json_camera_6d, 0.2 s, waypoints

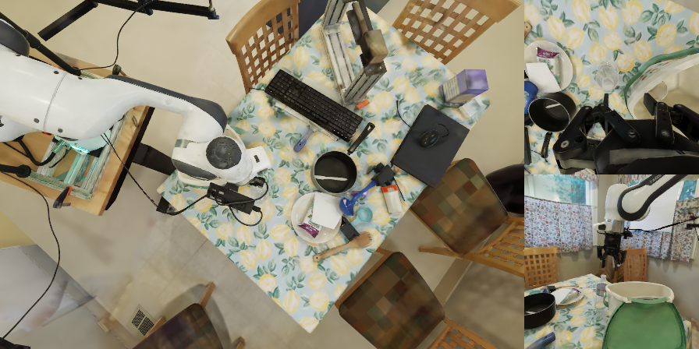R -53 19 823, 8 19 98, -93 -34 14, 61. Camera 1086, 0 -15 -99
{"arm": {"position": [-0.053, 0.019, 0.823], "rotation": [-0.360, 0.921, -0.147, -0.930, -0.342, 0.136], "gripper": 0.061}}

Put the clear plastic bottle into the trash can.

{"arm": {"position": [-0.037, 0.033, 0.824], "rotation": [-0.327, 0.935, -0.139, -0.943, -0.314, 0.109], "gripper": 0.061}}
